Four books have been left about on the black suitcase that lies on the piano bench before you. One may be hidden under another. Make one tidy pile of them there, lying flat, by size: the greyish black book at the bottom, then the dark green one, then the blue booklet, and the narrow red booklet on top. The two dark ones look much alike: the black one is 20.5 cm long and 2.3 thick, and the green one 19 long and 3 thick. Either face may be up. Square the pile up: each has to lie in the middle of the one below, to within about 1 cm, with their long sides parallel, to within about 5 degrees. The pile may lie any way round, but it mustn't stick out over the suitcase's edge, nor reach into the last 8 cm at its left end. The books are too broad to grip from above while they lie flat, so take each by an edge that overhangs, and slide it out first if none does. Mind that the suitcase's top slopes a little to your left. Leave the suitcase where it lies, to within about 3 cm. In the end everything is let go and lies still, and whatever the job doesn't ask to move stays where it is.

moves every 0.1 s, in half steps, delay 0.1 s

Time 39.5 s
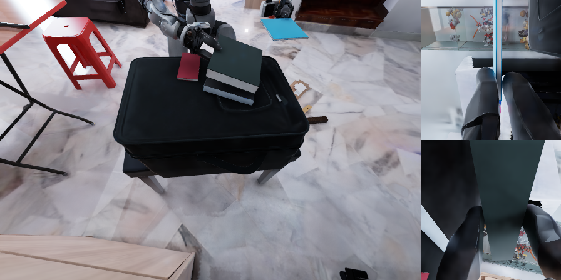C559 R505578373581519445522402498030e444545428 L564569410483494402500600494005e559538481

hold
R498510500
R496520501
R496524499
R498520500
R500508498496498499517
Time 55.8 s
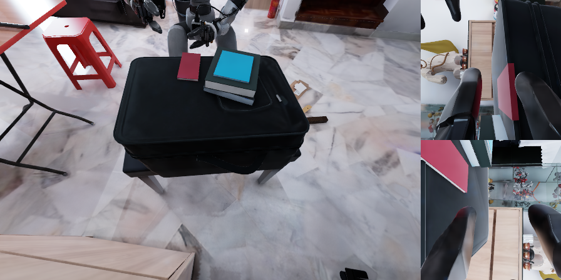C559 R457569401560517422511401487046e414532469 L480590414430501429498600503028e537554463

L496500501
hold
hold
hold
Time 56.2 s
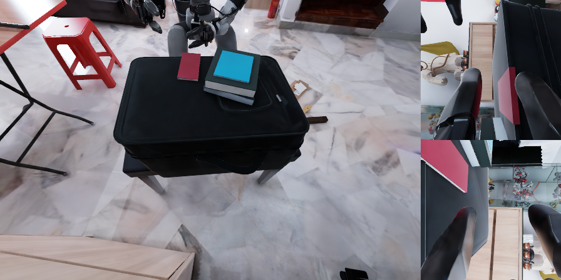C559 R457569401560517422511401487046e414532469 L479590414429500429497600503028e536554462

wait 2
L497504490
L495508479502498498500
L494512471504496497500
L496514467506494497500
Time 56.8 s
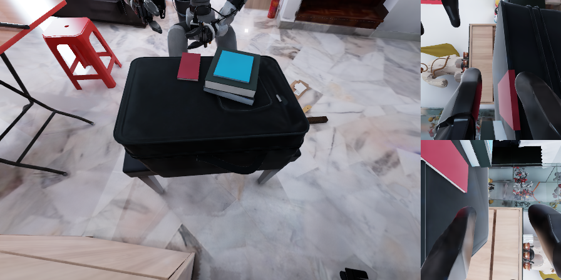C559 R457569401560517422511401487046e414532469 L477591412429501430499600503028e534554460

L498514466504494497500
L500516468505494495500
L500518468505494495500
L498516466506494497500
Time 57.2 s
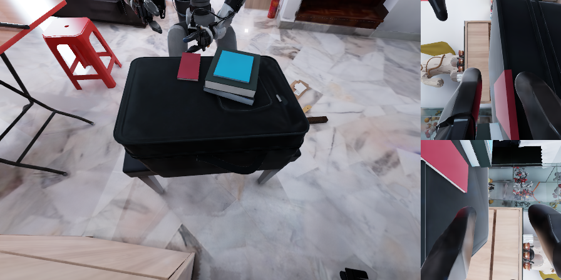C559 R457569401560517422511401487046e414532469 L475593406430504428501600505028e529554456

L498516466506494497500
L500516466504494497500
L503512478504494499473
L508508489502494498473
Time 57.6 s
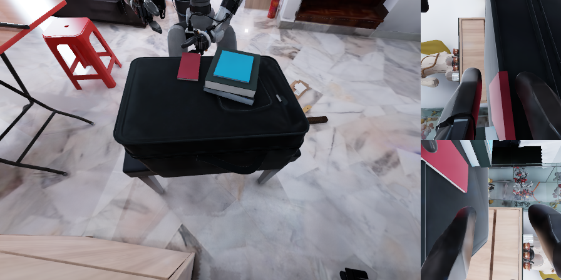C559 R457569401560517422511401487046e414532469 L474595402431507428503600507015e526554453

L509502495502496500486
L507502495502496500493
L504500497502498500493
L503500496502498500493
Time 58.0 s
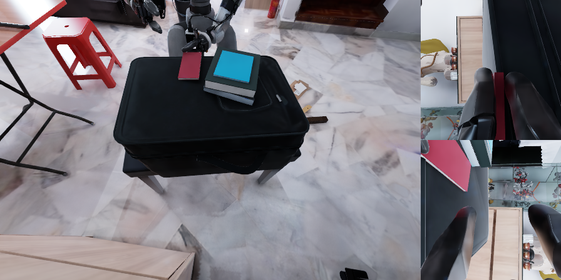C559 R457569401560517422511401487046e414532469 L475595402432507427503600507008e526554453

L503488496
L502476498
L496450499497506506493
L492430501495512507493
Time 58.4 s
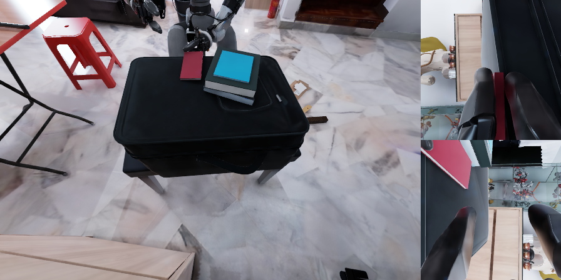C559 R457569401560517422511401487046e414532469 L476591401432509428503600508008e532553454

L488418502493518509493
L485414504492520511494
L486414502491520511494
L490412499491520511494
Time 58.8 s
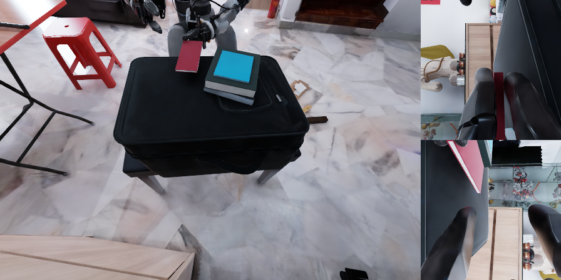C559 R457569401560517422511401487046e414532469 L476581402425504434501600506008e540551454

L492412499491518511494
L492412499492518511494
L494438497495512507494
L496464497495506505494
